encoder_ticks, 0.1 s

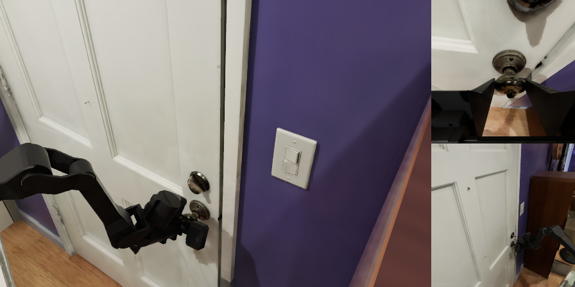R joints -14 165 88 40 -21 -23, 567 -80 -184, 81 17 -56, 27 -96 11, 46. Camera 200 -592 578, 52 58 -62, 75 -67 0
1885,3924,3046,2504,1807,1788,46

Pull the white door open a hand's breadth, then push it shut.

1886,3931,3073,2491,1804,1788,36
